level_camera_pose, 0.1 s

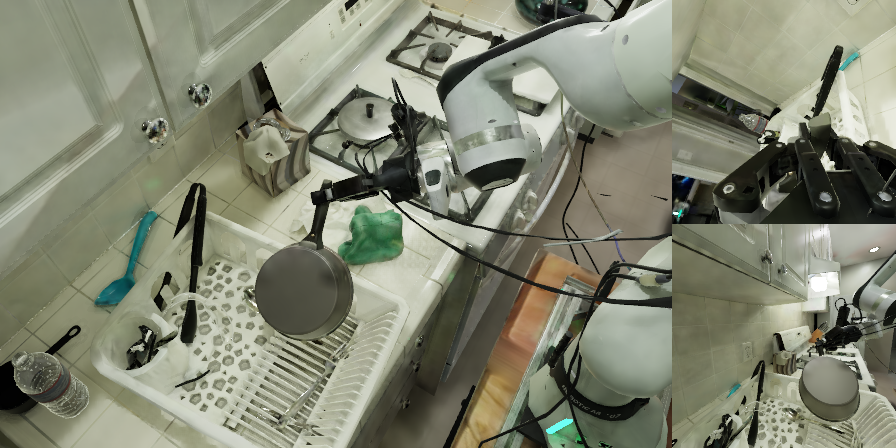R -26 686 558, -96 28 -7, 19 80 57, 16. Camera 929, 0 81 59, 100 0 0
R493672389404528493519580557016

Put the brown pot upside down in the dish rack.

R492678389403522494516585550000
